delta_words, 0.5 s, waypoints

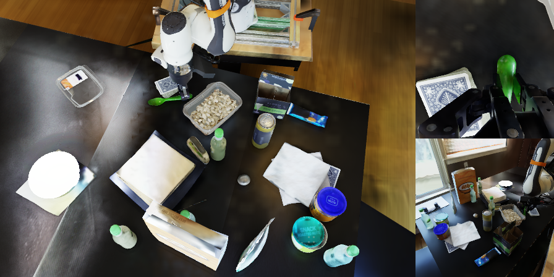R -90 981 663, 0 100 -1, 25 -1 -97, 20. Camera 1001, 0 89 45, 100 0 0

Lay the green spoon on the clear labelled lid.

R right 3 up 90 away 4 tipaway 0 close 20
